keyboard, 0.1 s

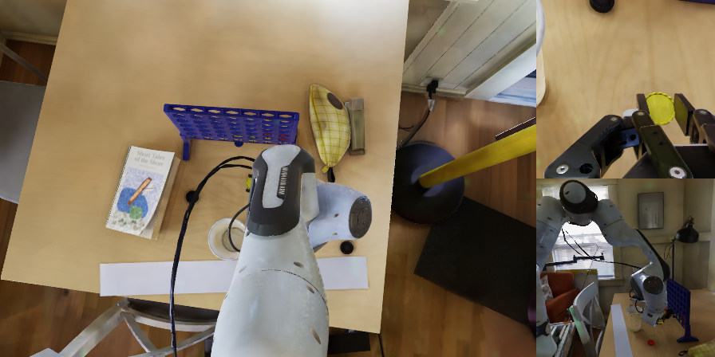R -37 913 138, -54 79 28, 14 -24 96, 30. Camera 968, 0 99 16, 100 0 0

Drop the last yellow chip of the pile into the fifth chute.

> a2 r8 i2 q2 l3 x30
